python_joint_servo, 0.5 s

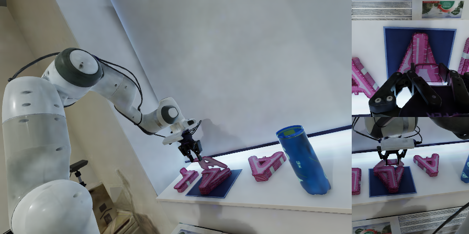R joints 12 16 7 -119 -3 136 12, 555 186 160, 0 0 -100, -12 99 0, 51. Camera 39 -464 421, 63 78 -2, 69 -57 -45
arm.servo_j([0.209, 0.280, 0.117, -2.081, -0.045, 2.368, 0.211])
arm.gripper.move(0.051)

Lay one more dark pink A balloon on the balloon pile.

arm.servo_j([0.219, 0.300, 0.114, -2.266, -0.064, 2.578, 0.241])
arm.gripper.move(0.011)
